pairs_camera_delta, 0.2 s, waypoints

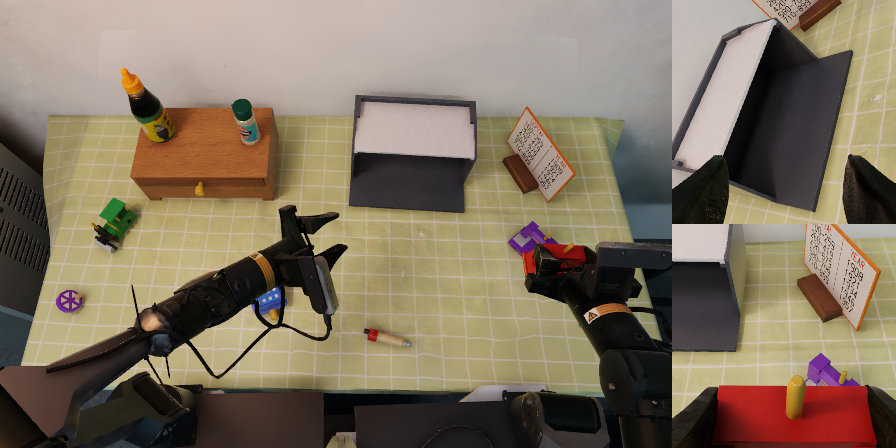R 331 44 654, 5 -51 86, 100 5 -3, 58. L -3 15 712, 72 -39 58, 24 92 32, 48. Camera 861, -1 -40 -91

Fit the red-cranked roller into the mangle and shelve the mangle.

R: position x=+0 y=+0 z=+1 rotation rx=+0.3 ry=-0.4 rz=-0.7 grip=-41 | L: position x=+20 y=+21 z=+23 rotation rx=-1.2 ry=+2.9 rz=+9.0 grip=+1
